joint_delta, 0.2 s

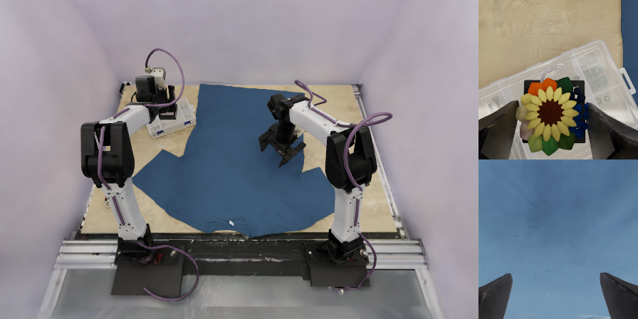R joints 23 119 94 -65 0 71, 337 -119 66, -1 0 -100, -74 -68 1, 88. L joints 1 119 83 1 0 0, 562 310 99, 82 0 -58, 1 -100 1, 65. Camera -110 11 855, 48 0 -88, 0 -100 0

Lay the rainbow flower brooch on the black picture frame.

R500500500500500500501 L500507486519504504459
